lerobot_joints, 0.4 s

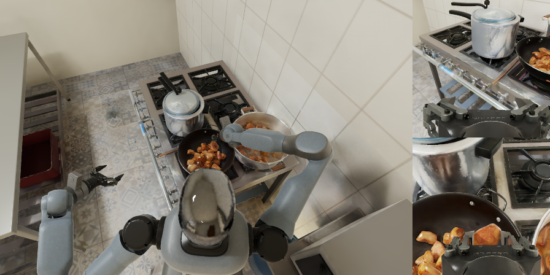R joints -124 -62 82 99 139 -21 31, 595 -30 161, 50 24 -83, 43 -90 0, 45. L joints 131 -51 -111 -121 -52 34 51, 303 459 239, 76 -30 -58, -37 -93 -1, 103. Camera -139 0 1210, 57 2 -82, 7 -100 2
{"right_j1.pos": -124.1, "right_j2.pos": -62.1, "right_j3.pos": 81.7, "right_j4.pos": 98.7, "right_j5.pos": 138.8, "right_j6.pos": -21.1, "right_j7.pos": 31.4, "right_grip.pos": 43, "left_j1.pos": 131.2, "left_j2.pos": -50.5, "left_j3.pos": -110.8, "left_j4.pos": -121.0, "left_j5.pos": -52.4, "left_j6.pos": 33.6, "left_j7.pos": 50.9, "left_grip.pos": 100}

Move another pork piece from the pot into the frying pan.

{"right_j1.pos": -125.9, "right_j2.pos": -66.8, "right_j3.pos": 80.1, "right_j4.pos": 97.9, "right_j5.pos": 135.1, "right_j6.pos": -17.6, "right_j7.pos": 26.9, "right_grip.pos": 37, "left_j1.pos": 131.2, "left_j2.pos": -50.5, "left_j3.pos": -110.8, "left_j4.pos": -121.0, "left_j5.pos": -52.4, "left_j6.pos": 33.6, "left_j7.pos": 50.9, "left_grip.pos": 100}
